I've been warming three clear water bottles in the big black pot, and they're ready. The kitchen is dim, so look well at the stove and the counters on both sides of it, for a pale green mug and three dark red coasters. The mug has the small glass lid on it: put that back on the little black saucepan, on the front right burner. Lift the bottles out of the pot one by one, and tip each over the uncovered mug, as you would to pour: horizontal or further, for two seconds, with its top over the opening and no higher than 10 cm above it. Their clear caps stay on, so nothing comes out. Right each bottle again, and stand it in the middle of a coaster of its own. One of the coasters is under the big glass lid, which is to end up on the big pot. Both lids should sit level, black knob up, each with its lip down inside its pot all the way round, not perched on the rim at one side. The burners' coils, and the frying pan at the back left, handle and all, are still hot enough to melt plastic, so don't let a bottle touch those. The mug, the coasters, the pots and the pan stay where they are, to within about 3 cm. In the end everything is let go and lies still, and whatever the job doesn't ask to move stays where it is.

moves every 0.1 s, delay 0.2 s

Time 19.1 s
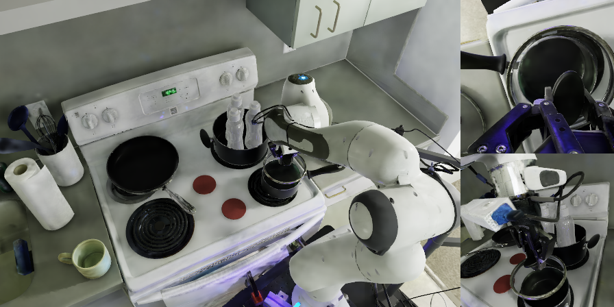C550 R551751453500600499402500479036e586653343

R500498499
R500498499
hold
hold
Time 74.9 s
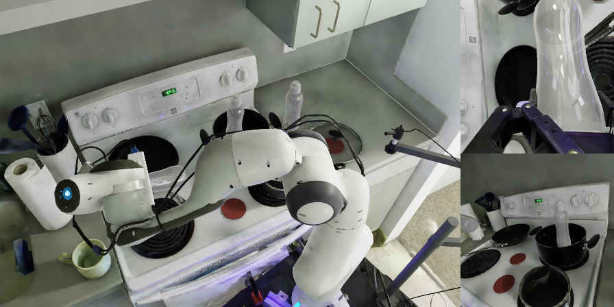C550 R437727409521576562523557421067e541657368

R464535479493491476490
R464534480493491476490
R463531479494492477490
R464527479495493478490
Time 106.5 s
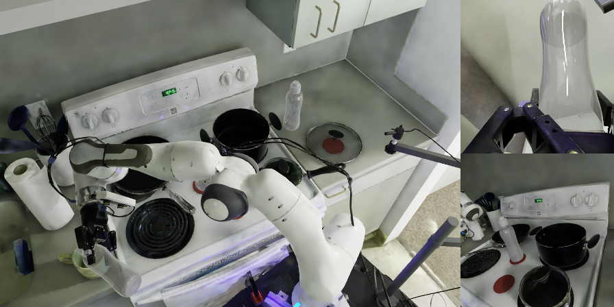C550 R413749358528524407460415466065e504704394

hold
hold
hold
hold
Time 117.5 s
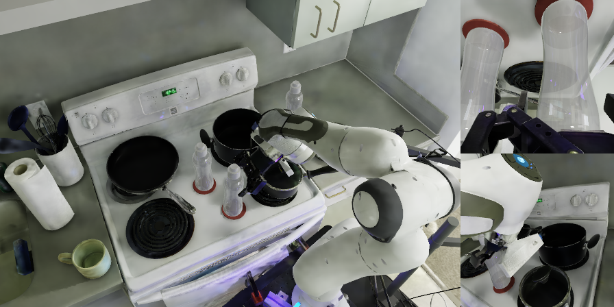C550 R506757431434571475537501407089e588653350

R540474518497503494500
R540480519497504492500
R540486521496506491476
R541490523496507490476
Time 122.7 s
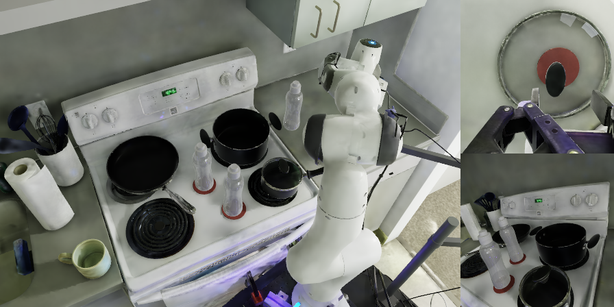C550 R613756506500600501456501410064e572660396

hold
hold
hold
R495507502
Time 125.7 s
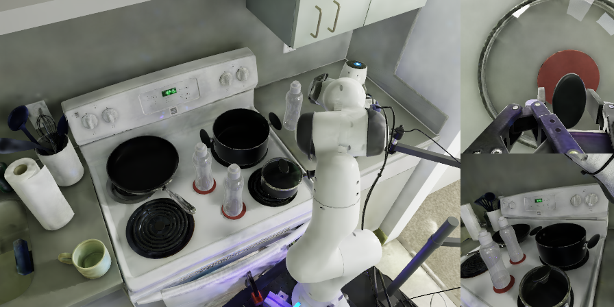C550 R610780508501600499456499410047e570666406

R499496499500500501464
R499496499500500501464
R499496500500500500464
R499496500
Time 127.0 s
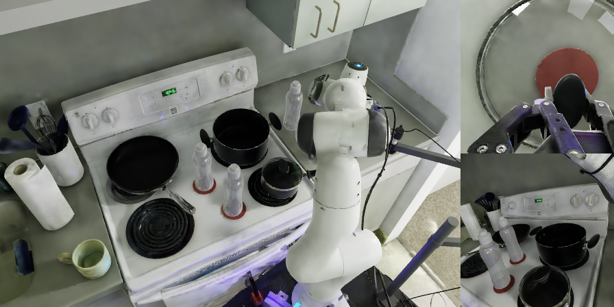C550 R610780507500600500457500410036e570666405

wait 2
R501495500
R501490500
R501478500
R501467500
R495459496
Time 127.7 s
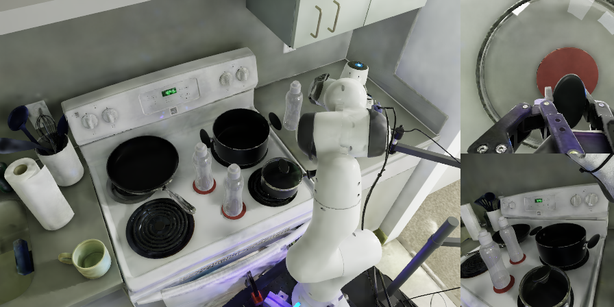C550 R610778507500600500457500410036e570665404

R489456492499502500490
R480459486499504500490
R473462482498505500490
R468468479498505500490
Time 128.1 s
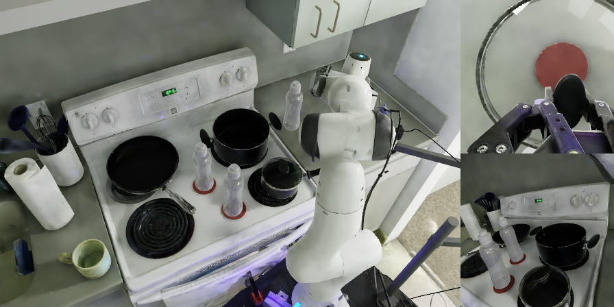C550 R608768507500600500457500410036e571662400

R465472476498505500490
R463476474498506500490
R462477474498506501490
R461478474499506501490
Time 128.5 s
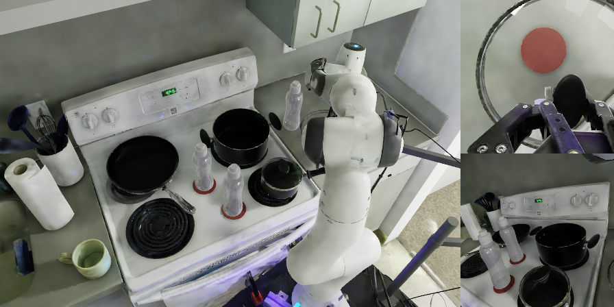C550 R599758503500600499453499412036e571658391

R460479476499506501490
R458481477499507501490
R456482478498507501490
R455484481498507500490
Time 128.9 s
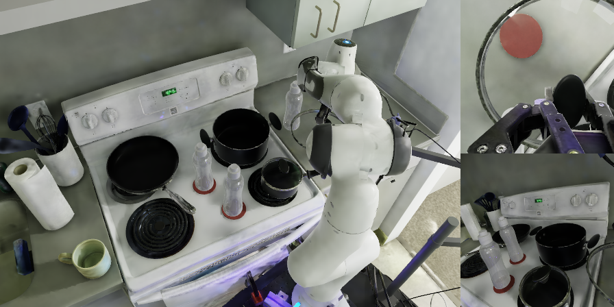C550 R588751497499600498448498415036e572654383

R454486483499507499490
R454489487499508498490
R453491489499508498490
R452493491499508498490
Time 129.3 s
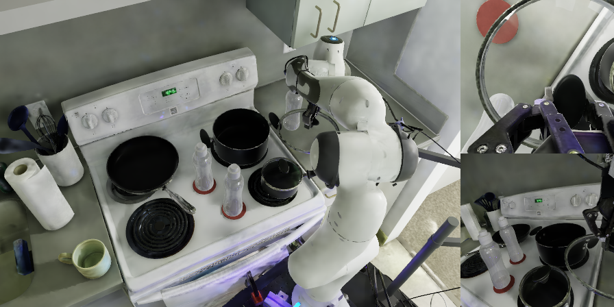C550 R575746492498600498442497418036e573653377

R453495493500508498490
R453497497500508498490
R453498499500508498490
R453498504500508498490
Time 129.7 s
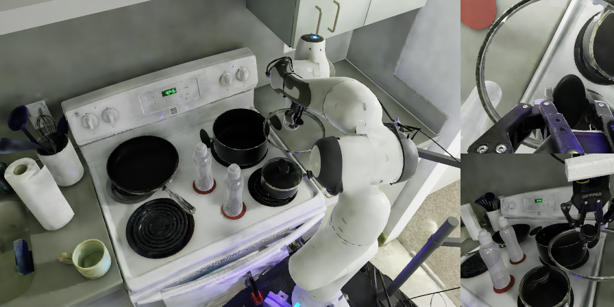C550 R560744490499600498436498423036e572652374

R453498508500508498490
R453497514500508499490
R453497519500508499490
R452498523500508499490
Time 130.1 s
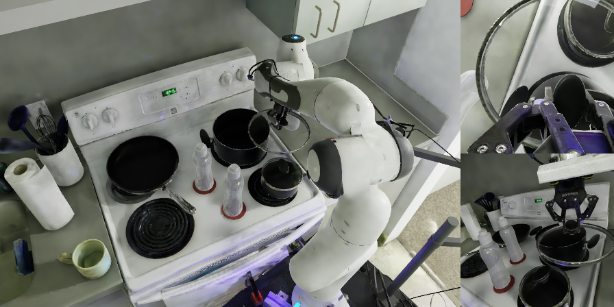C550 R546743489499600499431498428036e570652374

R450500525499508499490
R451500525499508500490
R454501523498507500490
R462502519498506501490
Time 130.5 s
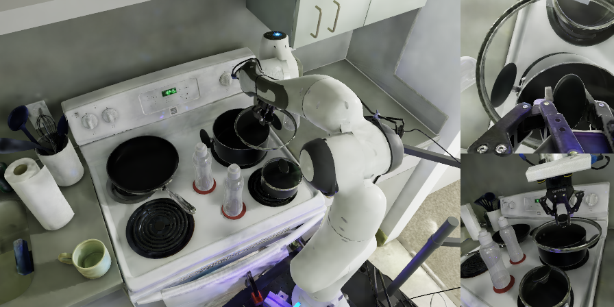C550 R534741492500600501426501433036e566653378

R468502517498505501490
R472502515498504501490
R474502513498504501490
R476502512498504501490
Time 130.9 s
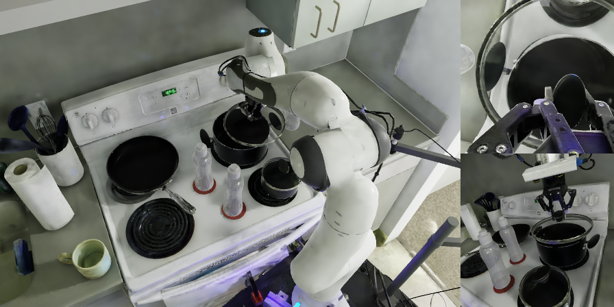C550 R525740496501600502423502436036e562655382

R479503510497503501490
R481504509497503501490
R482504509497502501490
R481504509498502501490
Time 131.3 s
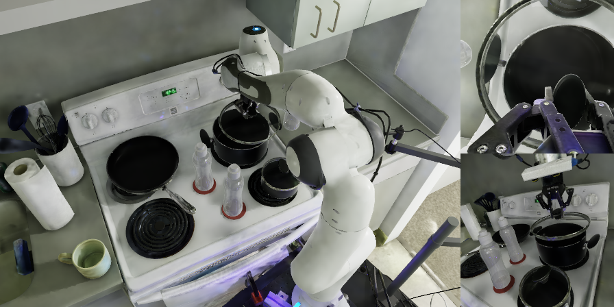C550 R521740498501600502421502438036e560656384

R480504508498503501490
R481504507498503501490
R484504506497502501490
R487505506497501501490
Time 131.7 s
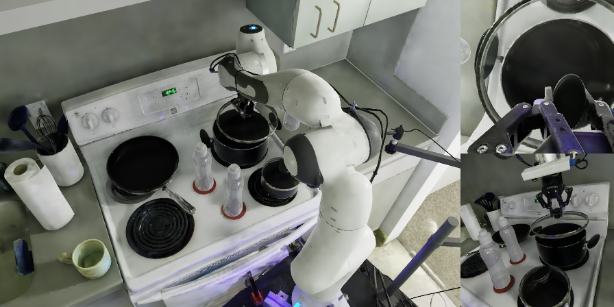C550 R519739500501600502420502439036e559656386

R489505505497501501490
R489505505
R489505505
R491504505
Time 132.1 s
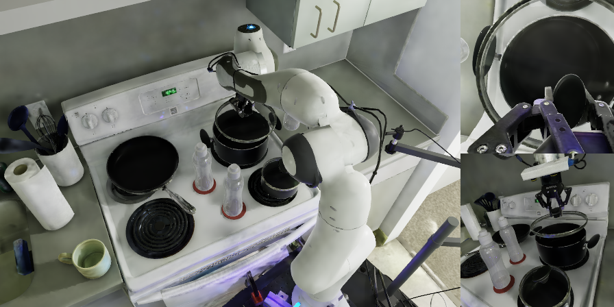C550 R517739500501600502420502440036e558657387

R494504504
R497502503
hold
R501498499
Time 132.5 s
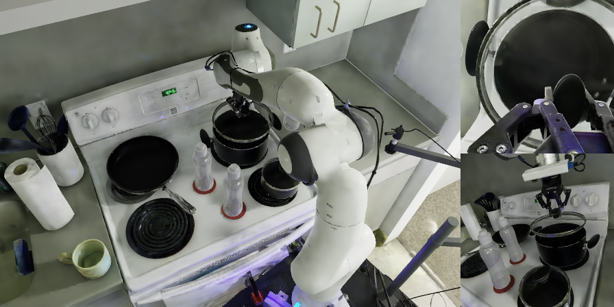C550 R515741501500600500420500440036e556658389

R502498498
R502498498
R502499498
R501499498
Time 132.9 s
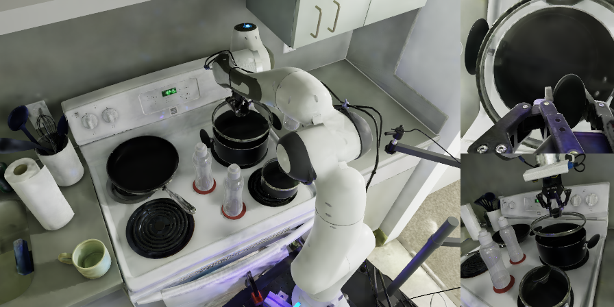C550 R515741502500600500420500440036e556659390

R501499497
R501499497
R501499497
R501500497
R501500498
R501501498
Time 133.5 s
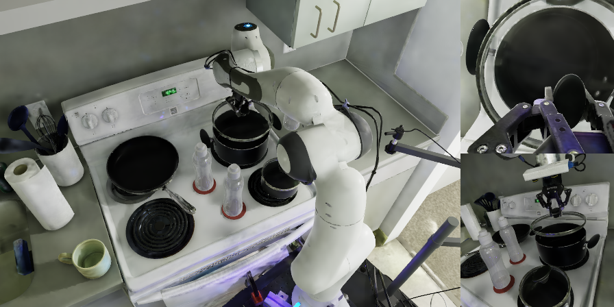C550 R515740502500600500420500441036e556659390

R501502498
R501502498
hold
hold
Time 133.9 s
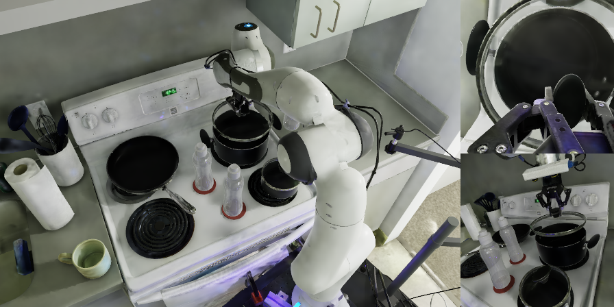C550 R515740501500600500420500441036e556658389

hold
hold
hold
hold
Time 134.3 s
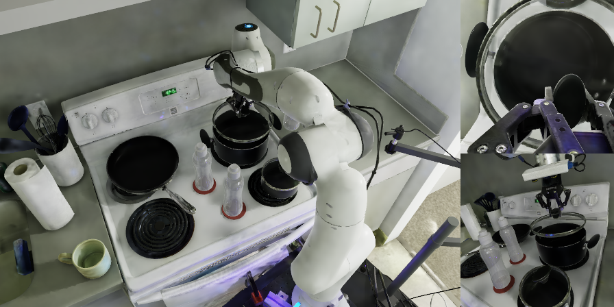C550 R515740501500600499420500441036e556658389

R497506504
R496512506
R495521508
R494527509
R495527509
R495525508
R496522508
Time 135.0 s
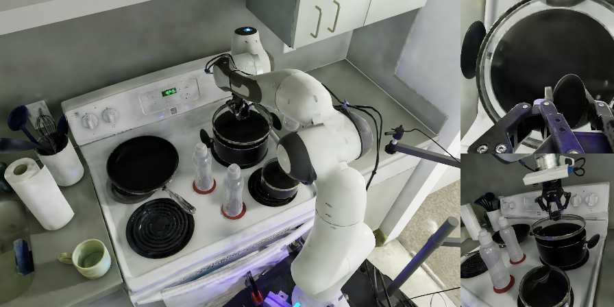C550 R515744501500600499420500441036e556659390

R496518507
R497516506
R497514506
R497514506
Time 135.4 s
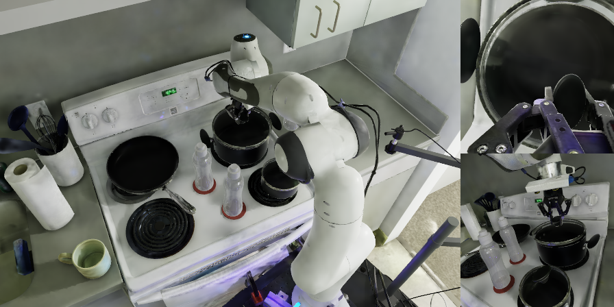C550 R515750501501600499419500441036e555659391

R497513506
R497512506
R497511506
R497511505
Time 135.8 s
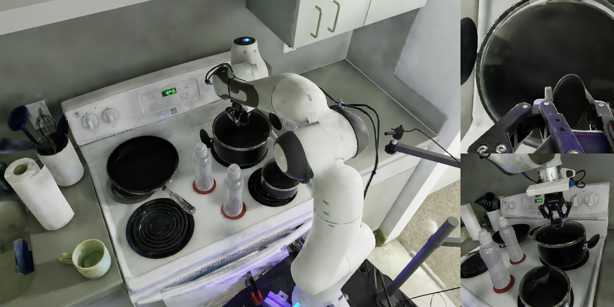C550 R515752501500600499419500441036e554660391

R497511505
R497511505
R497510505
R497510505
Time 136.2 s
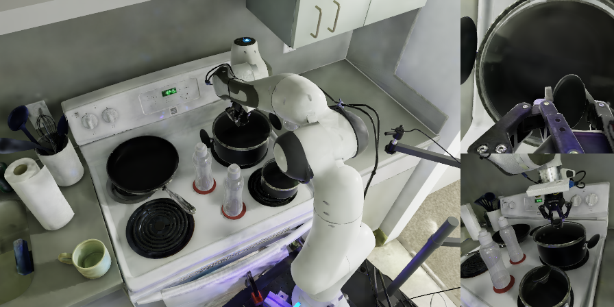C550 R514753501500600500419500441036e554660391

R498509504
R498509504
R498509504
R498509504
R498509504
R498508503
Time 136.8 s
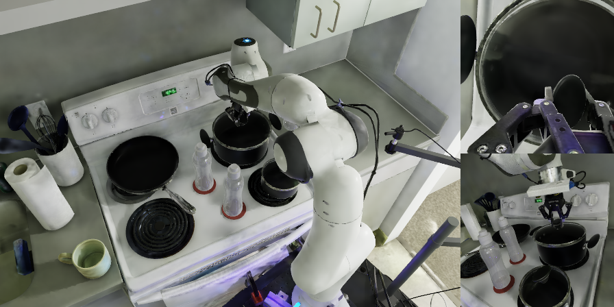C550 R514753502500600500419500441036e554660391

R498508503
R498508503
R498508503
R498508503
R498508503
R498504503
R498500503
R498499504
R498498505
R498498505
R498498506
R498500506
R498501505
R498503505
R498504505
R498505505
R499506504
R499507504
R499509503
R499508503
R499508503
R499508503
R499508503
R499508503
R499508503
R499508503
R499508503
R499508503
R499508503
R499508503
R499508503
R499508503
R499503502
R500497502
R500492502501500500490
R500488502502500501490
R499485502503500501490
R498483503504500502490
R498484503503500502490
R499486501503500502490
R501489498
R502491498
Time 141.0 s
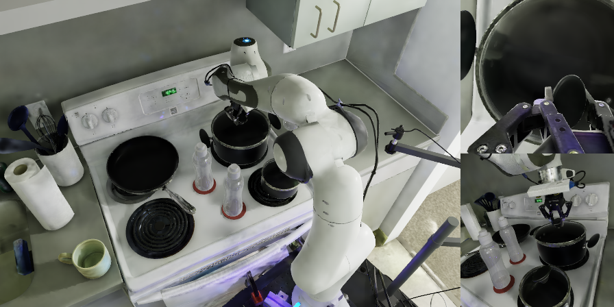C550 R513753503499600502420500441036e554660392

R503490497
R503489497
R503487497
R503487497
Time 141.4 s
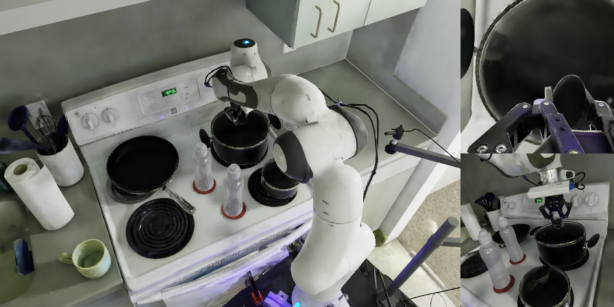C550 R513754504499600503420501440036e554660392

R503487497
R503487497
R503487497
R502488497
R501492496
R501496495
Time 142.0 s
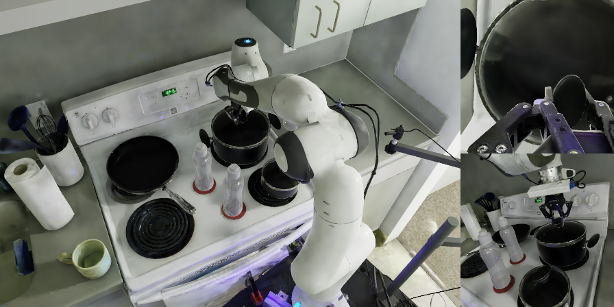C550 R513752504498600504419501441036e555659391

R501500495
R501502496
R501502498
hold
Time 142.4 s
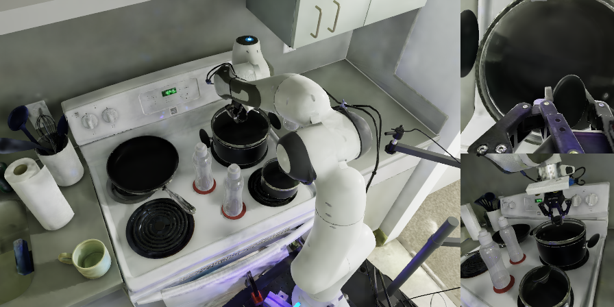C550 R513750503497600504419500441036e556659390

hold
hold
hold
R500500502
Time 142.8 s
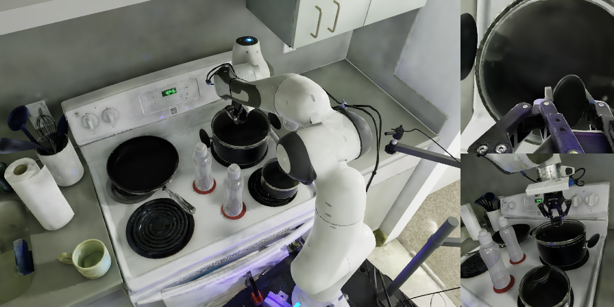C550 R513750502497600503419500441036e556659390

R500500502
R500500502
R500500502
R500500502
R500499504
R500499506
R500499507
R499500508
R499501507
R499502506
R499503506
R499502505
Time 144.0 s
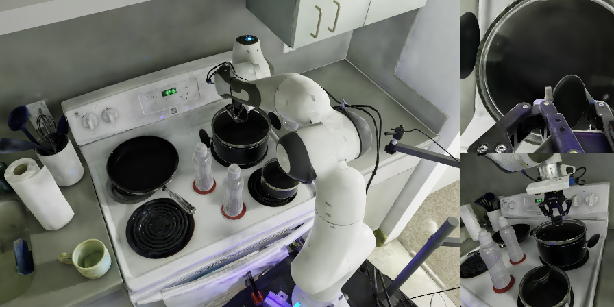C550 R514750503497600504419500441036e556659390

R498502505
R498501504
R499501503
hold
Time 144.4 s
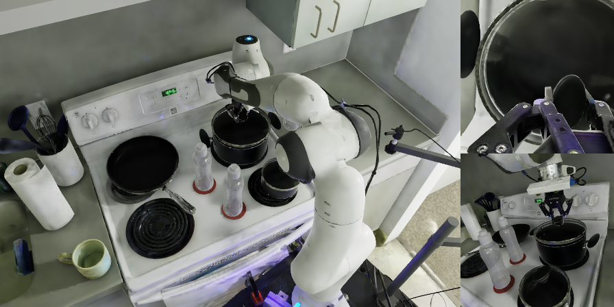C550 R514750504498600504419500441036e555659391

hold
hold
hold
hold
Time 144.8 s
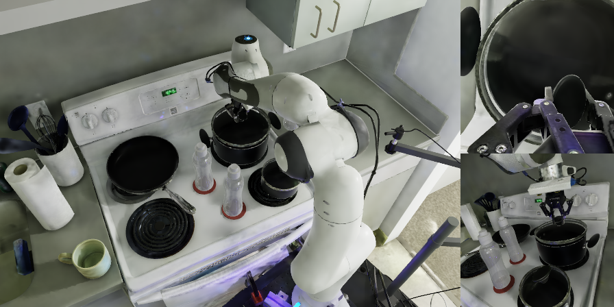C550 R513751505498600504420500441036e555660392

R500500497
R499500496
R499501496
R499501496
R499502496
R499503496
R499504496
R499505496
R499506496
R499507496
R499506496
R499505496
R499504496
R499504496
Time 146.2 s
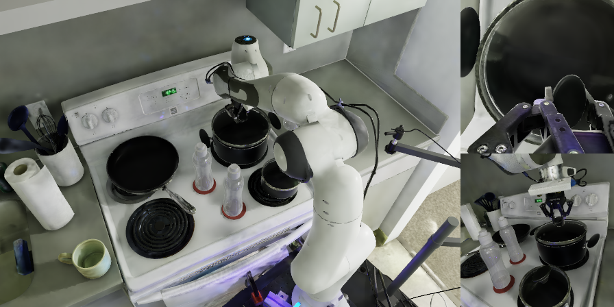C550 R513752505498600503420500441036e554660392

R499503496
R499502497
hold
R499499499
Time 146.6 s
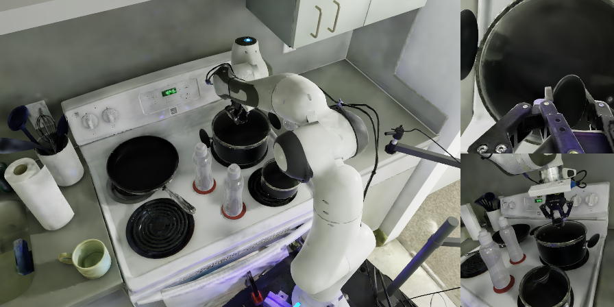C550 R514753504498600502419500441036e554660392

R499498499
R500497499
R500498499
hold
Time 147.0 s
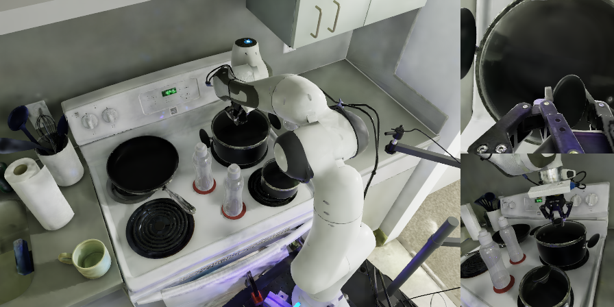C550 R513753504498600503420500441036e555660391

hold
hold
hold
hold
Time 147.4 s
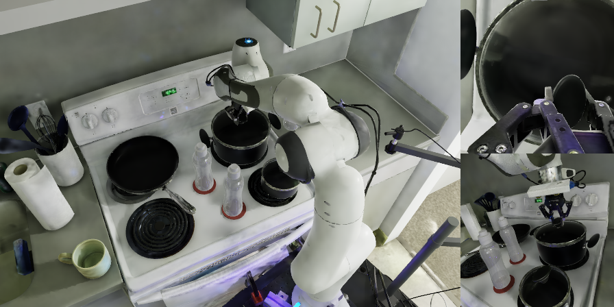C550 R513752503497600504420500441036e555659391

hold
R500501502
R500502503
R500504503
R500505502
R500507502
R500508502
R500507503
R500507503
R499505503
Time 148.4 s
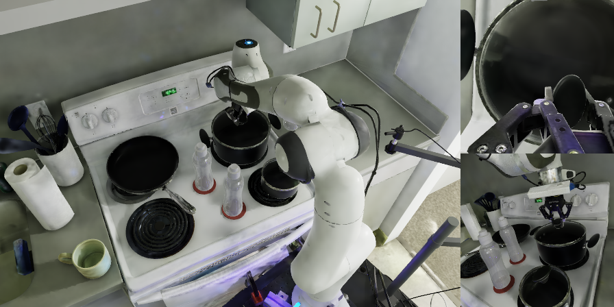C550 R513754503497600504420500441036e555659391

R499504503
R499504503
R499504503
R499504503
R500503502
R500503502
R500503502
R500503502
R500503502
R500503502
R500503502
R501503501
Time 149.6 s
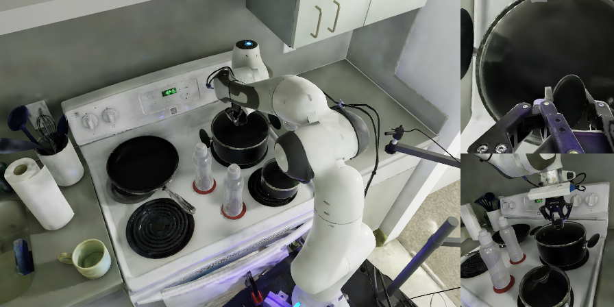C550 R513754504497600504419500441036e555659391

R501503500
R501503499
R501503499
R501501499
R501499499
R501499499499500499524
R501499499499500499524
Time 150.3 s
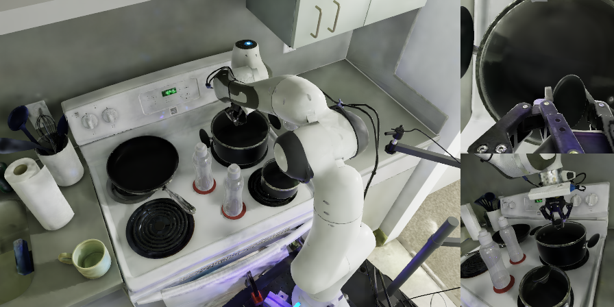C550 R513754504497600504419500441036e554660392

R501499499499500499524
R502498499499500499518
R502496498499500500509
R502494497
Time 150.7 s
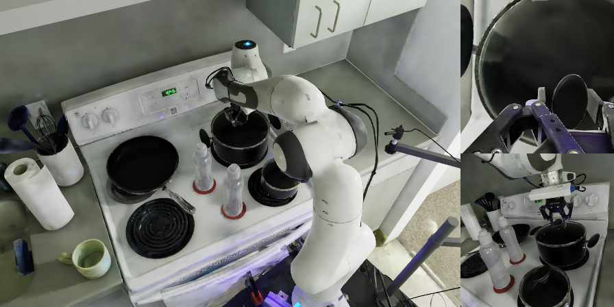C550 R513755505498600504419500441055e554660392

R503495496
R502496496
R502497496
R501498496
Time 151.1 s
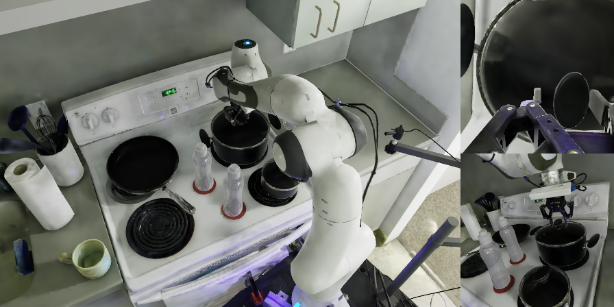C550 R513755505498600504419500441060e554660393

R501498497
R500499497
R500492498
R500485498
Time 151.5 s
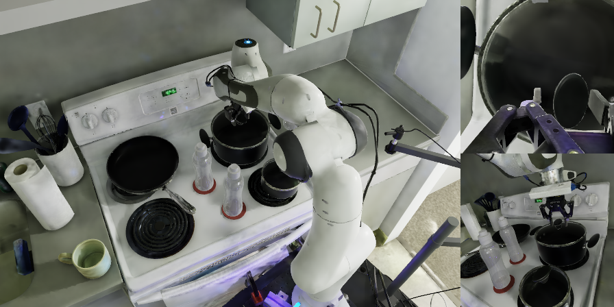C550 R513754505498600503419500441060e554660392

R500473498
R500462500
R506460502504502501500
R512462504507504501500
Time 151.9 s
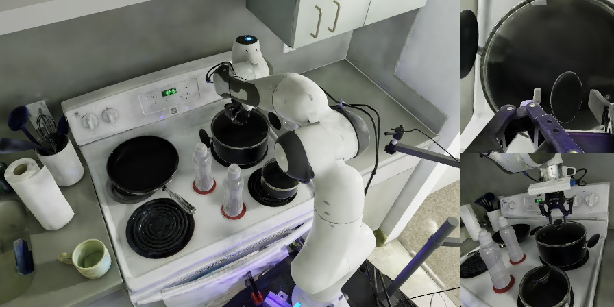C550 R513748503497600502420499441060e556659390

R524471506510508502500
R534478506513511502500
R543487507516514503529
R547492507518516504529
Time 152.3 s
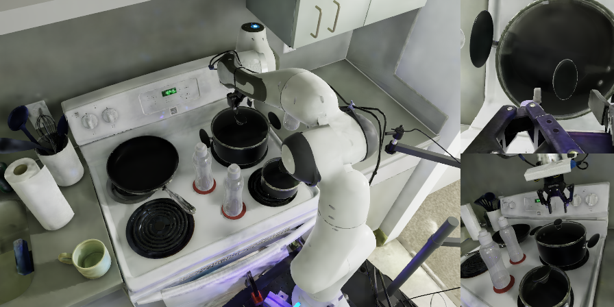C550 R516737505494600508418500443060e559657386

R548497505519517505525
R548499504520517506517
R548501503520517506508
R547502502520518507500
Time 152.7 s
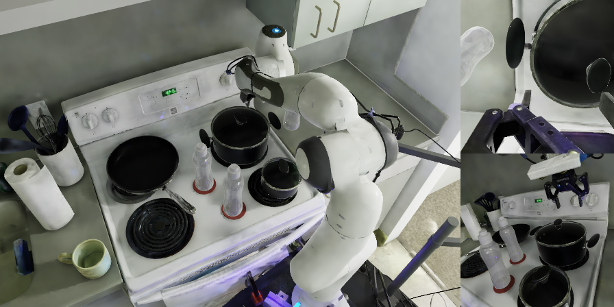C550 R530733509493597525411505455085e566653378

R547502502520518507500
R546502502520517507500
R544503502520516507500
R540503501518514507500
